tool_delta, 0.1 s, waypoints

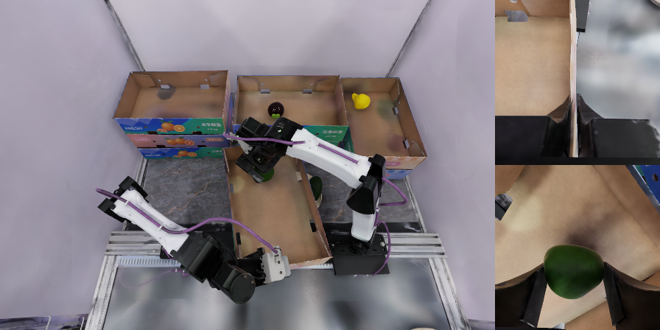R 17 740 390, -26 94 20, 61 -1 79, 71. L 36 723 81, 82 56 13, 15 1 -99, 3. Camera 955, -4 87 49, 100 5 0

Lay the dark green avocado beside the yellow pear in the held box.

R500501508501498499514 L499500500499500500497
